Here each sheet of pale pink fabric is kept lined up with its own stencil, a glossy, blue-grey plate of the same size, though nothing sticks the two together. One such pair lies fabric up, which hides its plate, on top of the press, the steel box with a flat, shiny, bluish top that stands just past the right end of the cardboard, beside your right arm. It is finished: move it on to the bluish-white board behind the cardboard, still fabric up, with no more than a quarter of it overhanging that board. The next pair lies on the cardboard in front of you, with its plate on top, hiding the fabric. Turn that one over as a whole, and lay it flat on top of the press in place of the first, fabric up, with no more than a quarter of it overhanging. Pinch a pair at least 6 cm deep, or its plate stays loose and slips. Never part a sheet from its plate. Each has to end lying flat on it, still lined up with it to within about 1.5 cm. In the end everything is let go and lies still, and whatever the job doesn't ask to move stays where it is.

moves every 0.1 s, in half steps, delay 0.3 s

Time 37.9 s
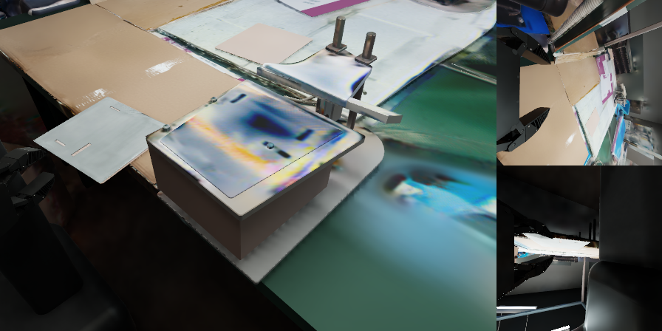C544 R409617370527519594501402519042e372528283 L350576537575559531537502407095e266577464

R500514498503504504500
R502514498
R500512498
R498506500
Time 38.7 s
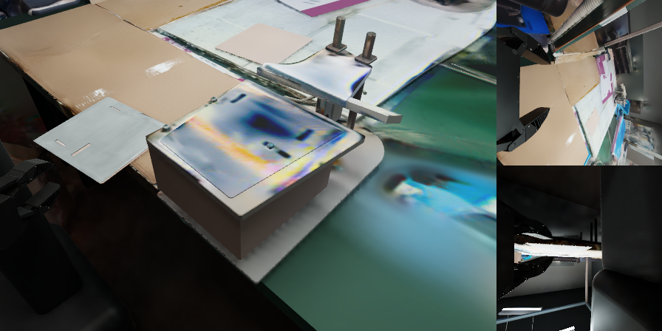C544 R410622369529518594504402517042e372535284 L350576537575559531537502407095e266577464

R511522539529500493493
R515524548525500493491
R515518548517500495494
R512506545508500497495
R514502544
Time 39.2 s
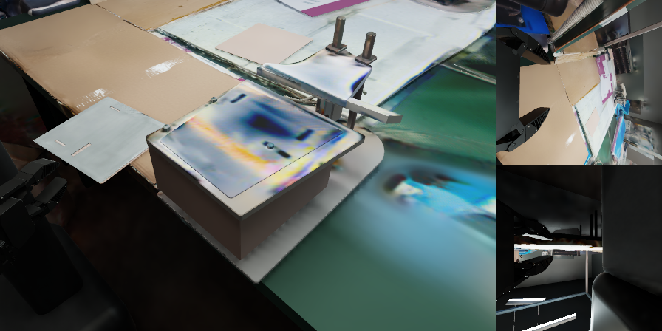C544 R411624373530507595502400507037e373543284 L350576537575559531537502407095e266577464

R512498545
R514496546
R511496541e513520504
R510496535e514518501
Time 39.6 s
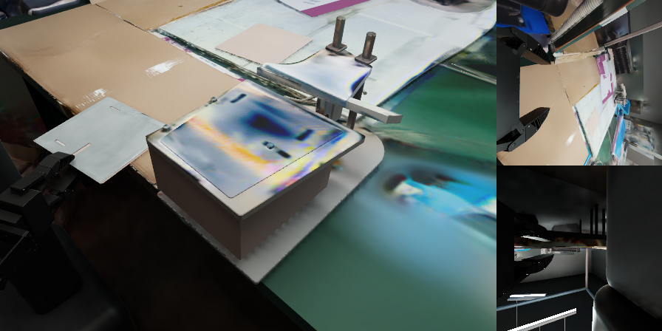C544 R414627383530501595500400501031e373553287 L350576537575559531537502407095e266577464

R507498529
R505498517
R504496513
R504498513
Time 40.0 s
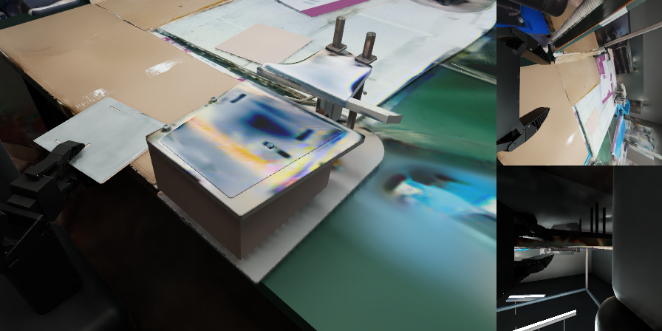C544 R416626391530500595500400501030e375557288 L350576537575559531537502407095e266577464

R505498515
R505498515
R505498515
R505498515
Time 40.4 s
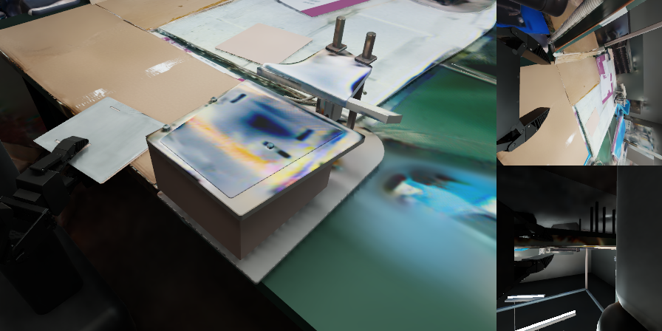C544 R417626393530500596499400501030e375559288 L350576537575559531537502407095e266577464

R504498509502502502470
R501498504502502502470
R498500502500500500478e508500497
Re509498496
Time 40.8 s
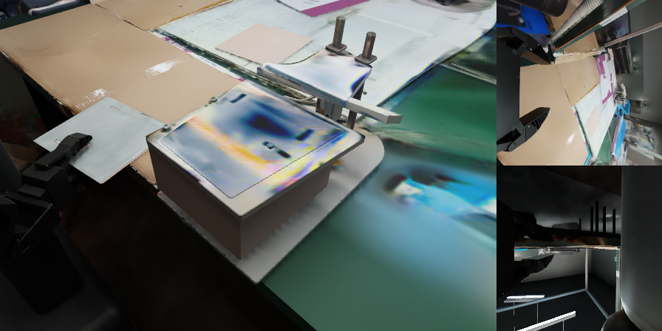C544 R418626396530500595499400500026e375560289 L350576537575559531537502407095e266577464

hold
hold
hold
hold
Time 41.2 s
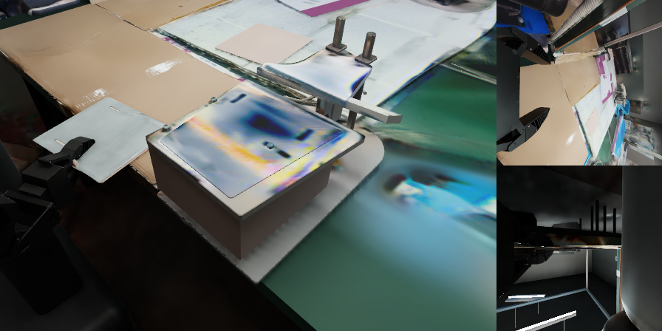C544 R418626396530500595500400500003e376560289 L350576537575559531537502407095e266577464

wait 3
R508490499493494505497
R516480499484486511497
R520476498480484512497
R521474502479484510497
R521476506479484510497
R522476508479484510497
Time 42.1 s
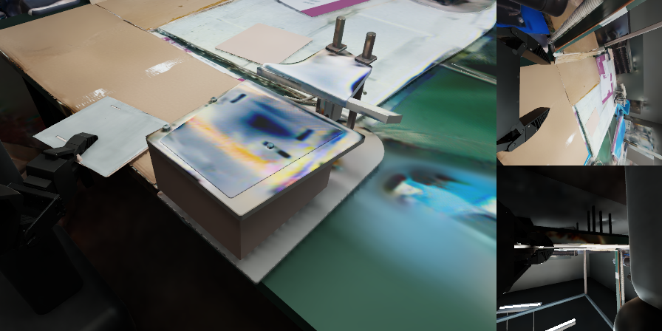C544 R420624397525508597505400507003e382556285 L350576537575559531537502407095e266577464

R522476512479486510497
R521476513479486508497
R521478515479486506497
R521478517477486506497
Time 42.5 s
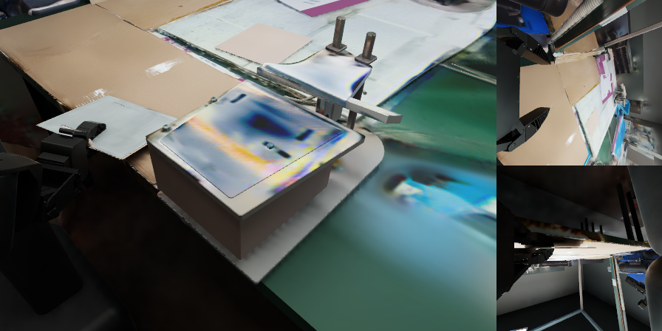C544 R425619399513524596512403522003e393549281 L350576537575559531537502407095e266577464

R519478517477486506497
R517480515477488506497
R517480513479488506497
R517480513479488506497
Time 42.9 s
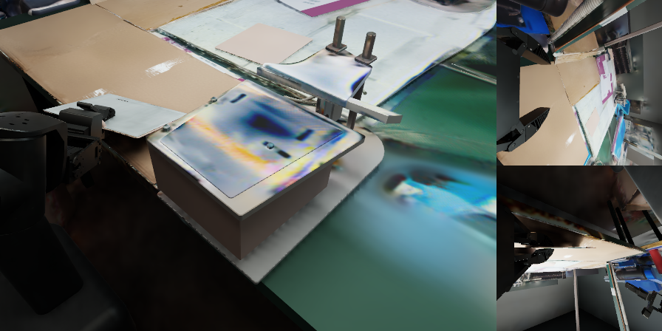C544 R429614403502539592516409538003e404544280 L350576537575559531537502407095e266577464

R517480515476490504497
R515480516476490502497
R515480516478490502497
R515480516478490504497
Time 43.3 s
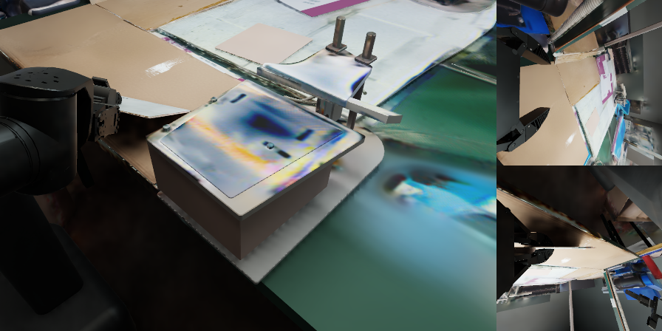C544 R432610405493551585517416552003e414542281 L350576537575559531537502407095e266577464

R515482516478490504497
R515482516478492502497
R513482516478492502497
R511484518478492502497
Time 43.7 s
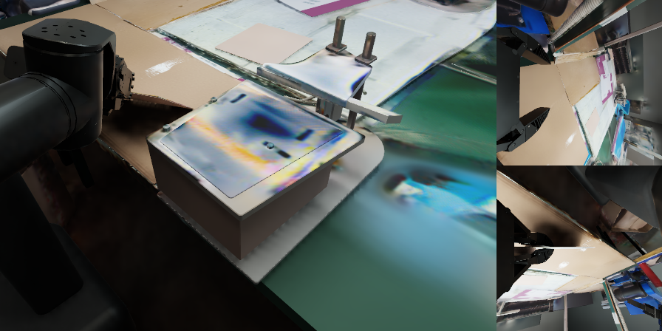C544 R434606409484566573516428568004e427541285 L350576537575559531537502407095e266577464

R511484518478494502497
R511484518478494502497
R511486518476494500497
R511488518476494500497
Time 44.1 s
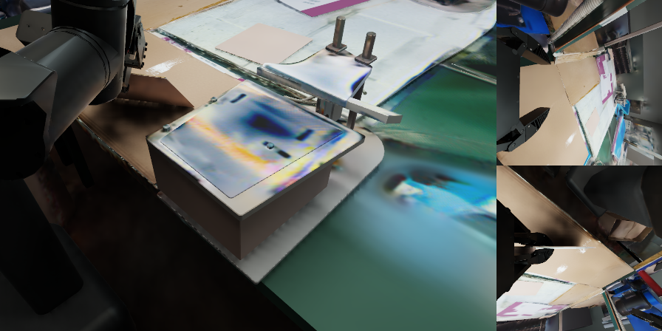C544 R436602412478576561515441579004e440539292 L350576537575559531537502407095e266577464

R511490518478494500497
R511490518478496502497
R510490521476498502497
R510492521476498500497
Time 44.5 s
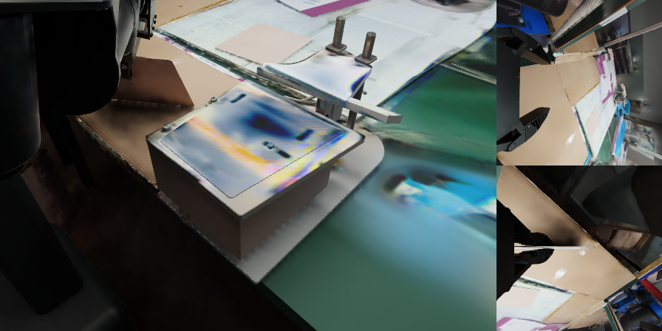C544 R437599416474585546512455589004e454534303 L350576537575559531537502407095e266577464

R507494519476496500497
R507494519476498502497
R508496521476498502497
R508496521476498500497
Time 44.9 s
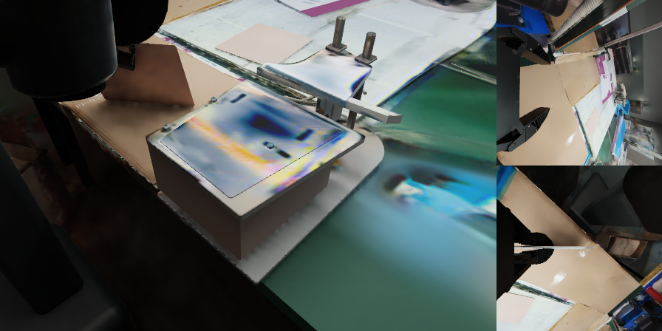C544 R438597420472591531510471595004e465527317 L350576537575559531537502407095e266577464

R507498519476500500497
R508500521478500502497
R507496515478500502497
R506490511480502502497
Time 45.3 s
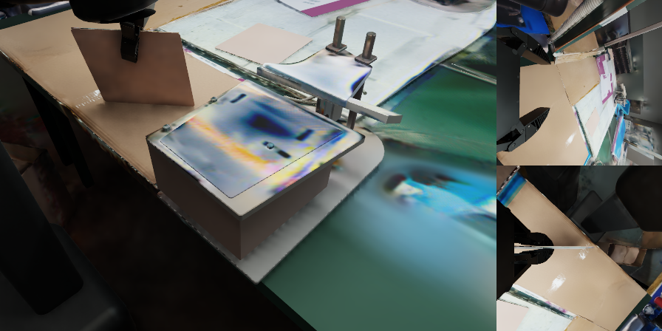C544 R438596424470594514509488599004e471520332 L350576537575559531537502407095e266577464

R504478509480502502497
R504468513482500501497
R507476515492500499497
R506492509
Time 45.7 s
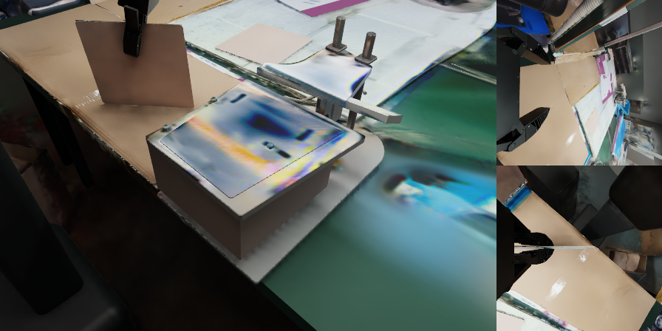C544 R439595426468595501509502600004e473516343 L350576537575559531537502407095e266577464

R503498504
hold
hold
hold
